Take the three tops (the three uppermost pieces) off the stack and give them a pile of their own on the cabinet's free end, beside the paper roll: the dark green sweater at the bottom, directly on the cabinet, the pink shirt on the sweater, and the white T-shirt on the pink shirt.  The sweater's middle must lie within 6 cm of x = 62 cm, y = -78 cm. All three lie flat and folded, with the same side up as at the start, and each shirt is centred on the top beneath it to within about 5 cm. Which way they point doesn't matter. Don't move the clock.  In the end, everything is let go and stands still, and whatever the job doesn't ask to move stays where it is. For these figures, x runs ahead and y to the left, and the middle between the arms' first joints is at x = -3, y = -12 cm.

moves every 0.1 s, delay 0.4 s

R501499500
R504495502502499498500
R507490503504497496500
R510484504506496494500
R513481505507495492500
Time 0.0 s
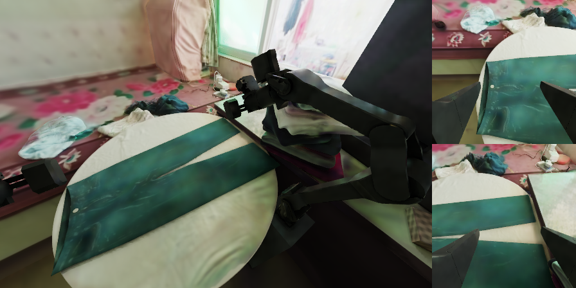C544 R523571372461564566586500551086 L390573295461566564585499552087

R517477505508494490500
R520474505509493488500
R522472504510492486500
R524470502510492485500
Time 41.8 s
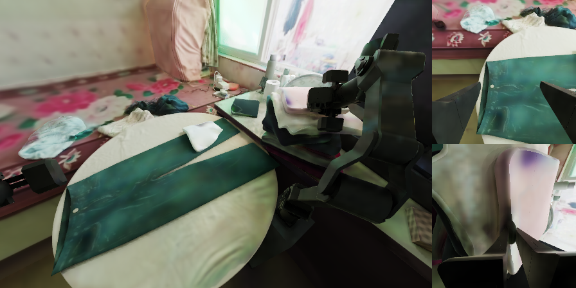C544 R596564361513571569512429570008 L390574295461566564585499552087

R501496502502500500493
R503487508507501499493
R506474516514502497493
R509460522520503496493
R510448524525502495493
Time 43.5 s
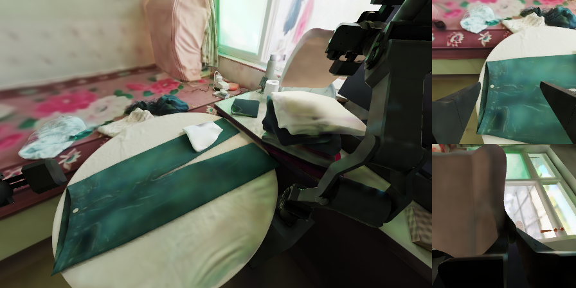C544 R598505374519486597498401486008 L390574295461566564585499552087

R499498499
R499498499
hold
hold
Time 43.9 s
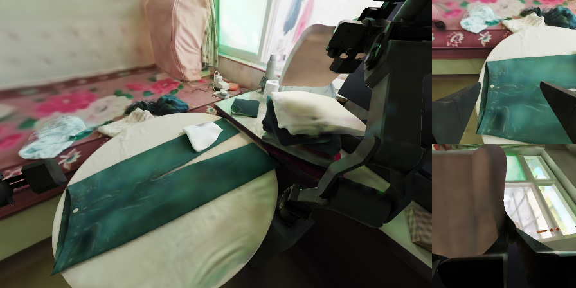C544 R598505374518485597497401485008 L390574295461566564585499552087

hold
hold
R501500503
R503500513
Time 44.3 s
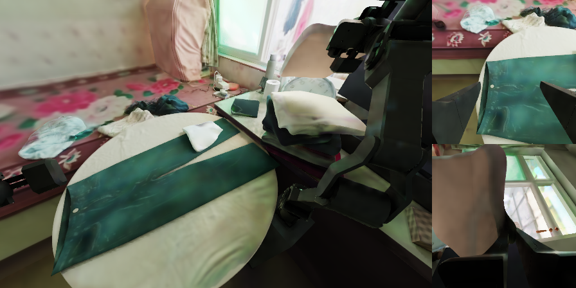C544 R598505374518485597497401485008 L390574295461566564585499552087

R506500527
R508503541
R506506553500501500493
R503510563
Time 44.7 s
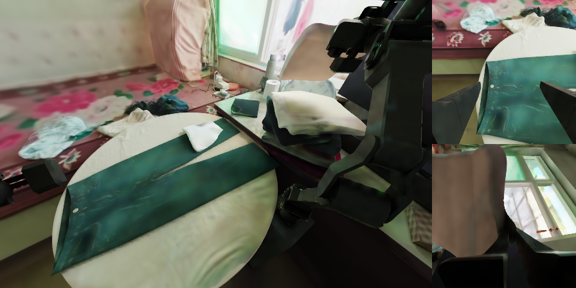C544 R598504376518484597497401484008 L390574295461566564585499552087

R497516572
R489524579501501500493
R479531583
R470539582
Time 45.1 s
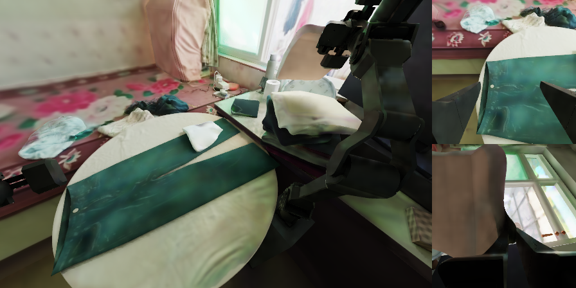C544 R600508400519485597497401485008 L390574295461566564585499552087

R461546578
R453552571
R448555562500501500493
R445556552
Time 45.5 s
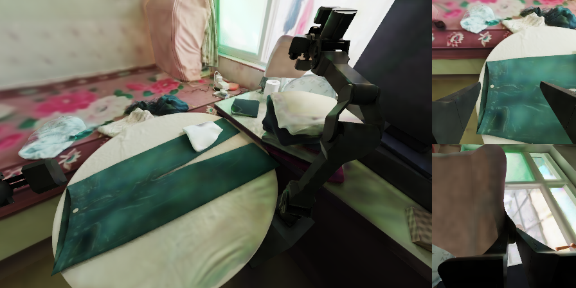C544 R593520429519485597497401485008 L390574295461566564585499552087

R446554541499501499493
R450550531
R458543522
R468532514
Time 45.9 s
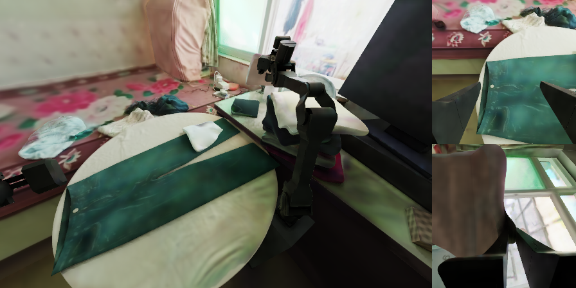C544 R570546457520485597496401486008 L390574295461566564585499552087

R482518507
R493505502
hold
hold
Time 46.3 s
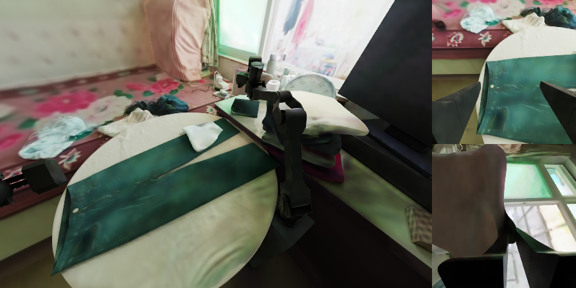C544 R554563465520486597495401487008 L390574295461566564585499552087

hold
hold
R499508498496500501493
R495526491488499503493
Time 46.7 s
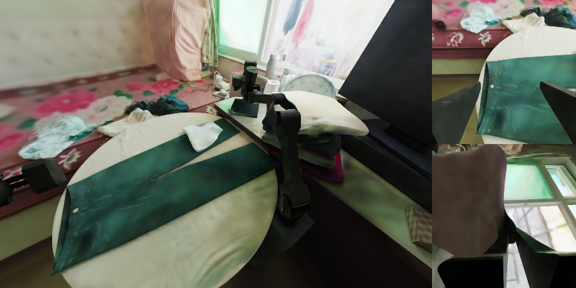C544 R553564466520486597495401487008 L390574295461566564585499552087

R491546480478498504493
R490559470473497505493
R492558466474498504493
R496543473481499503493
R499519487492500501493
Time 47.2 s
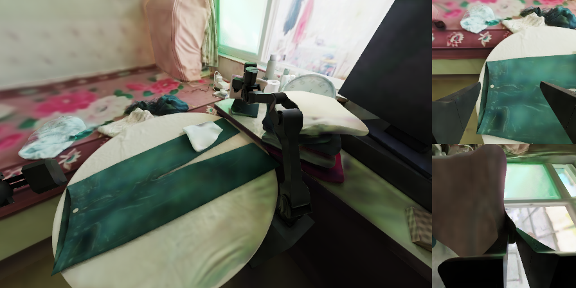C544 R551575460519506598499400506008 L390574295461566564585499552087

R500504497
hold
hold
hold
